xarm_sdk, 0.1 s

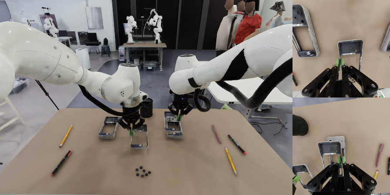R 641 -176 74, 5 0 -100, -5 -100 -1, 5. L 541 71 56, 2 0 -100, 4 -100 0, 5. Camera -104 -9 585, 89 1 -46, 1 -100 0
right.set_servo_cartesian([641.1, -175.5, 74.4, -179.6, -2.9, -2.6])
right.set_gripper_position(53)
left.set_servo_cartesian([541.3, 71.5, 55.9, -179.8, -1.2, 2.5])
left.set_gripper_position(53)

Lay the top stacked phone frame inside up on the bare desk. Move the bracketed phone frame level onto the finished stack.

right.set_servo_cartesian([610.4, -131.2, 68.0, -180.0, -2.6, -1.1])
right.set_gripper_position(2)
left.set_servo_cartesian([579.4, 108.4, 60.7, -179.5, -0.7, 1.1])
left.set_gripper_position(0)
